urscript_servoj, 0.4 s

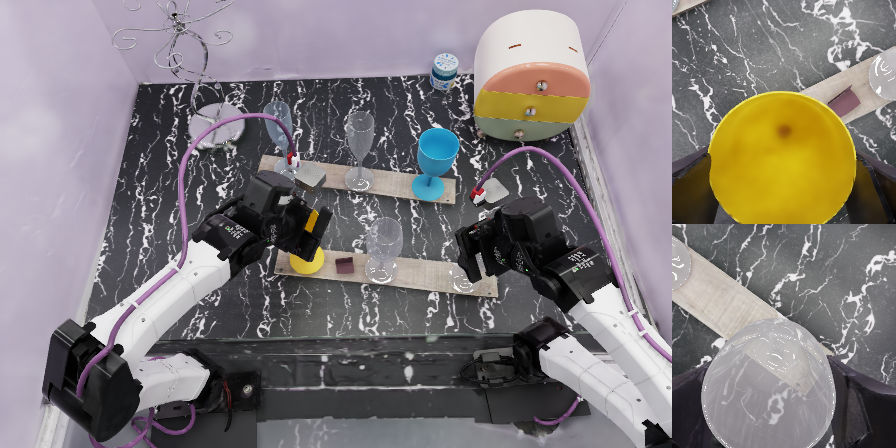R joints 23 38 36 -43 -1 0, 190 -221 136, 64 28 -71, 40 -91 0, 69. L joints -38 70 53 -28 -1 0, 259 104 149, 56 -42 -71, -61 -80 0, 80. Camera -174 47 962, 47 -1 -88, -8 -100 -3
servoj([0.4040, 0.6628, 0.6290, -0.7509, -0.0163, 0.0006]) # right
rq_move(61) # right
servoj([-0.6684, 1.2229, 0.9210, -0.4890, -0.0135, -0.0030]) # left
rq_move(32) # left

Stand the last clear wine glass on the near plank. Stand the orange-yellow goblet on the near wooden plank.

servoj([0.3989, 0.6562, 0.6141, -0.7503, -0.0228, -0.0002]) # right
rq_move(1) # right
servoj([-0.6677, 1.2216, 0.8916, -0.4808, -0.0113, -0.0042]) # left
rq_move(0) # left
